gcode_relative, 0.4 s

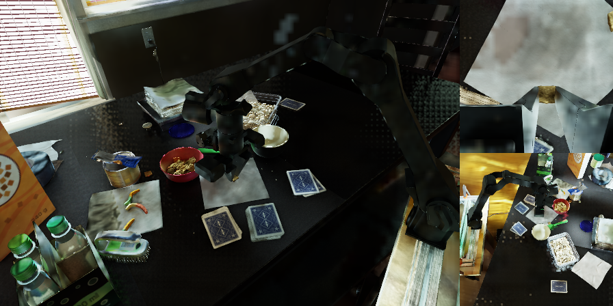R 410 87 42, 1 0 -100, -11 -99 0, 15. Camera 96 477 503, 50 -61 -61, -80 -60 -6

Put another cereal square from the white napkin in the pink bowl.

G91 G1 X33.7 Y8.9 Z12.4 A0.6 B-6.3 C3.1 S14.6
